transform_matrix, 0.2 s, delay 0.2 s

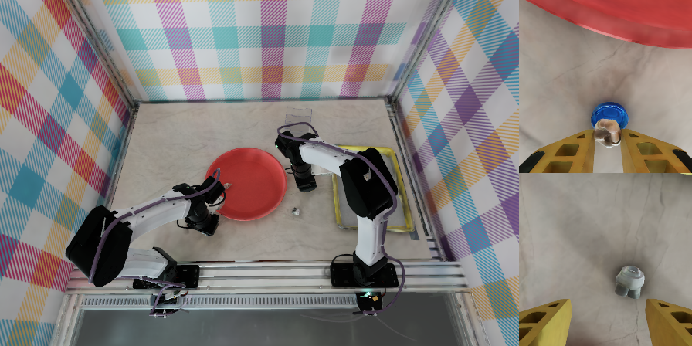R 326 -154 49, 14 -24 -96, -98 -18 -10, 51. L 154 190 34, 2 -2 -100, -40 -91 1, 17. Camera -168 -3 946, 50 2 -86, -1 -100 -2
right matrix: 0.146 -0.979 0.140 0.326 -0.953 -0.177 -0.245 -0.154 0.264 -0.098 -0.959 0.049; gripper: 0.051
left matrix: 0.915 -0.404 0.021 0.154 -0.403 -0.915 -0.018 0.190 0.026 0.008 -1.000 0.034; gripper: 0.017

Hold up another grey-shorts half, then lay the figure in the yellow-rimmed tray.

right matrix: 0.145 -0.983 0.112 0.318 -0.945 -0.171 -0.280 -0.161 0.294 -0.066 -0.953 0.047; gripper: 0.052
left matrix: 0.907 -0.417 0.053 0.157 -0.415 -0.909 -0.043 0.185 0.066 0.017 -0.998 0.035; gripper: 0.000
